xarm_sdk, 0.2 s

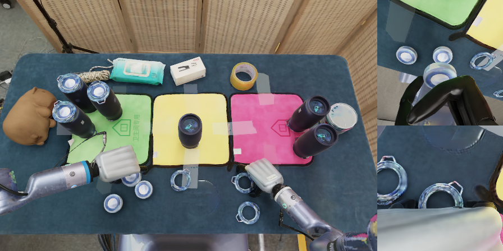R 345 -213 11, -23 41 -88, 88 47 -1, 79, tips -11 84 132, -20 148 143, -27 81 91, -40 84 74, -56 80 64. L 340 159 133, -34 -16 -93, 44 -90 -1, 58, tips 19 87 127, 35 134 144, 34 79 85, 49 83 74, 61 81 59. Camera 229 -18 865, 35 1 -94, 3 -100 0
right.set_servo_cartesian([345.0, -212.8, 11.3, -179.5, -27.8, 117.9])
right.set_gripper_position(654)
right.move_thumb(-10.6, 83.5, 131.8)
right.move_index(-19.6, 147.8, 142.7)
right.move_middle(-26.6, 81.1, 90.6)
right.move_ring(-39.9, 83.6, 74.4)
right.move_little(-55.9, 79.6, 64.5)
left.set_servo_cartesian([340.5, 159.0, 132.6, -179.6, 22.3, 26.3])
left.set_gripper_position(486)
left.move_thumb(19.1, 87.3, 127.0)
left.move_index(35.2, 134.3, 143.6)
left.move_middle(33.9, 78.8, 84.9)
left.move_ring(48.9, 82.6, 74.4)
left.move_little(61.1, 81.3, 59.0)

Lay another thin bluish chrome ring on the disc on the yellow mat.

right.set_servo_cartesian([344.7, -212.9, 11.3, -179.5, -27.7, 117.9])
right.set_gripper_position(706)
right.move_thumb(-10.5, 84.2, 131.3)
right.move_index(-19.7, 146.9, 142.8)
left.set_servo_cartesian([356.9, 141.1, 150.0, -180.2, 21.8, 25.8])
left.set_gripper_position(337)
left.move_thumb(19.2, 87.1, 127.1)
